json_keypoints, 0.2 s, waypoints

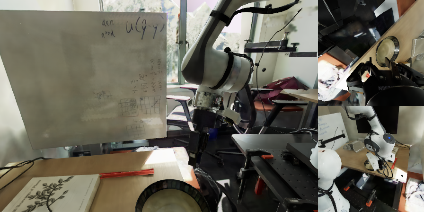R 422 -26 124, 23 39 -89, 47 76 45, 54. Camera 528 379 455, 2 -94 -33, -100 -2 -1
{"arm": {"points": [395.4, -73.1, 231.4, 404.9, -54.3, 107.5, 440.0, 1.8, 141.0]}}

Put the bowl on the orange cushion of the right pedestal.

{"arm": {"points": [404.2, -72.0, 221.0, 415.9, -52.9, 97.3, 450.5, 3.6, 131.9]}}
